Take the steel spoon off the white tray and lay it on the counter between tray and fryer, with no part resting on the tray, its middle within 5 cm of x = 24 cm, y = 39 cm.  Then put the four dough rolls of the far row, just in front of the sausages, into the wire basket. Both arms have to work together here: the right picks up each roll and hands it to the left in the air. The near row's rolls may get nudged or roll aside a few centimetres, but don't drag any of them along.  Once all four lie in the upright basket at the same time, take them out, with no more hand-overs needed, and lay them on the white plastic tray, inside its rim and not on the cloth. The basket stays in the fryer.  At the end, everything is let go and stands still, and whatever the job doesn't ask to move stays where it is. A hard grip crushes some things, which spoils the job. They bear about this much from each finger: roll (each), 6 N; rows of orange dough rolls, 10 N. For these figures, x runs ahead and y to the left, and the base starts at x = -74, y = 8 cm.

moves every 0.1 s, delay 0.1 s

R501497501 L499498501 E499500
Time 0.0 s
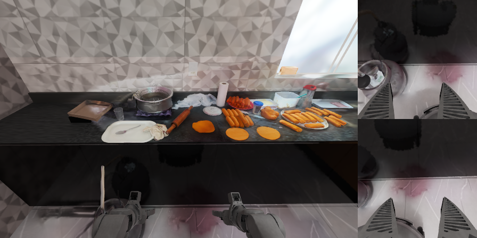C533 R561716344498587549600502500119e551608228 L449713345500587550600501498119e436608227 E500533

R502494502 L498495501499501500500
R505486504498500500500 L496487502498502501500
R508479506496500500500 L494481505498503501500
R510468512496499500500 L492473507497504501500
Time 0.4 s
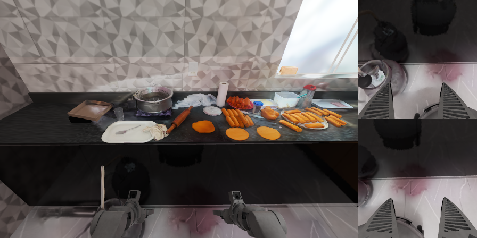C533 R563713344498588547600502500119e552608229 L448711345500588548600502497119e435608229 E500533

R512461514496499500500 L488467507496505502500
R515455516496499499500 L487461509495506502500
R511466516 L487458509495506502500
R510468514497499500500 L491472509498504501500
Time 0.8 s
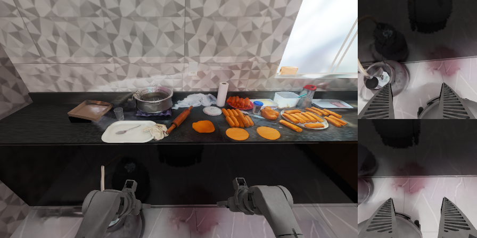C533 R567699348499591542600501501119e557609237 L444698346502591542599503490119e427606235 E500533

R512462511494499500500e591490535 L489474505499505501500
R520467506494499498500e586489532 L492482504496502502500
R528452507491499497500e588481544 L482469506494504504500e428454546
R534439509490499496500e589471555 L476458506492506505500e424439557
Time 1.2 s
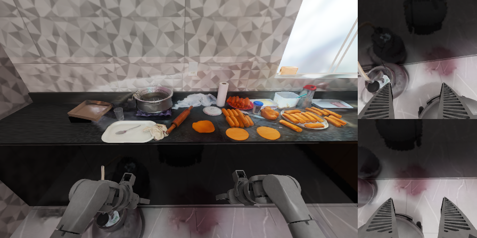C533 R565693352496591541600504502119e569608243 L444691348505591541599501485119e415601241 E500533

R539427513489499496500e631435562 L468446508491507506500e426428562
R545417516488499496500e645406570 L462437509490507506500e431419564
R559412514486502494500e638388574 L457431510490508507500e439412563
R576411509483506492500e621376574 L453427511490507507500e448407560
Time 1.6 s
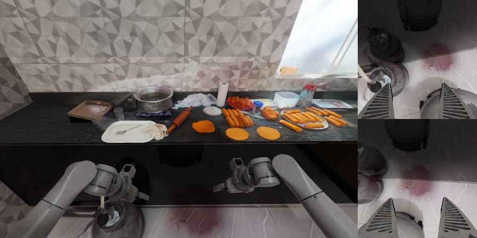C533 R560680358490592538599506511119e590600256 L444682349507594534597501477119e399587254 E500533

R590411508482510491500e598372569 L451426514491507507500e459405554
R597408514484512491500e573376560 L452428518493506507500e470407547
R592404525488513492500e549388550 L455433525497504507500e481415536
R572408533493511495500e527409541 L467441525498504505500
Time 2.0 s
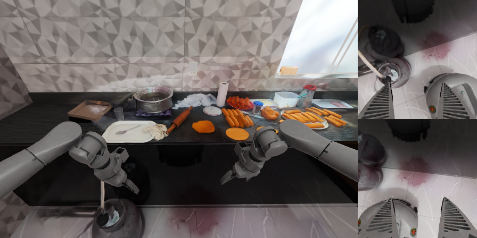C533 R571662357495598521599503513119e613574275 L433662348505598519594502465119e386558272 E500533

R554413539497508497500e512427536 L477444524498505503500
R537427548504504499500e502449528 L480442525499505502500
R522445552509501500500 L480438527500505502500e506423519
R511474545510499500500 L480435528500505502500e512420518
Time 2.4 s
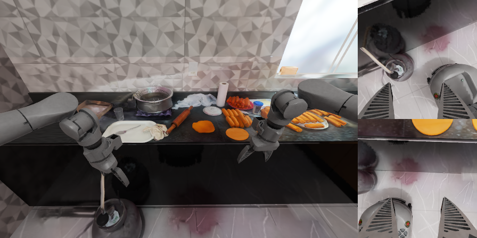C533 R589638369499598518600500505119e618552286 L426648349503600510591502458119e386533283 E500533

R507487545511499501500 L480432527499506502500e520414517
R504497541512499501500e501498500 L481431528499506502500e525418515
R504504538512499501500e504500495 L481430528499506502500e529424512
R503498537512499501500 L484437528501505502500e526440507
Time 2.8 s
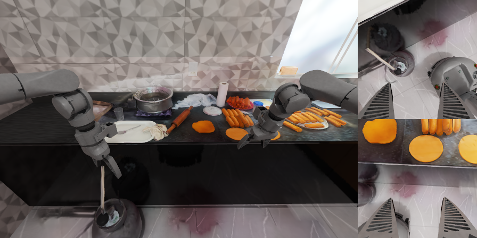C533 R592633387499594533600499507119e617550289 L420633351502600502587499452119e391511289 E500533

R502498530510500501500 L491450525502504502500
R500503517505500501500 L497471515501503501500
R500503510503500501500 L497486505
R500501505 L498494502
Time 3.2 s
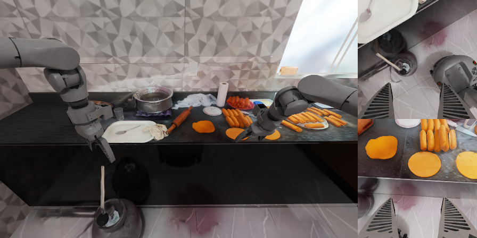C533 R593632397498590544600499507119e618551287 L416618358500600502585501447119e398496291 E500533

L498497502e506491501
Le505493501
L503495505
L503497503
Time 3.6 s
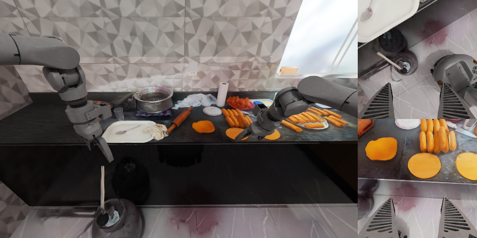C533 R593633398498589545600499507119e618551287 L415617357499600501585501447119e399494291 E500533

L502498502
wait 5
B505500501
B510500501
B515500501
B519500500
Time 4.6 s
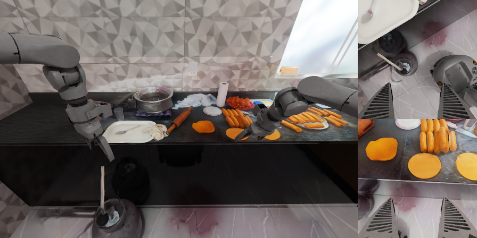C533 R593633398497589545600499507119e618551288 L416617358500600502585501447119e399494291 E500533

B521500500
B522500500
B522500500
B522500500
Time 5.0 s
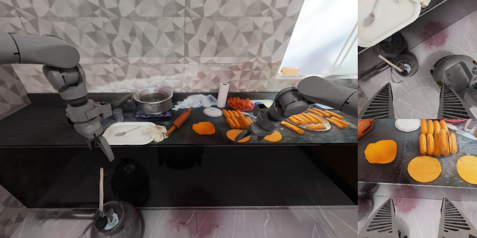C533 R592634403497589545600499508119e618552292 L415618361500600502585501448119e399495294 E500533

B522500500
B522500500
B522500500
B522500500
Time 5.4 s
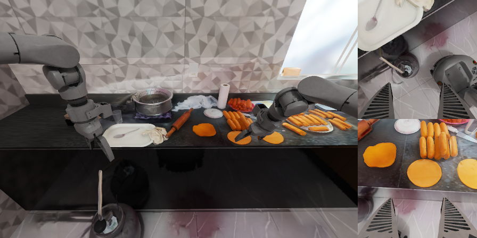C533 R593634402497589545600499509119e619552292 L416618360500600502586501448119e401495292 E500533

B523500500
B523500500
B523500500
B523500500
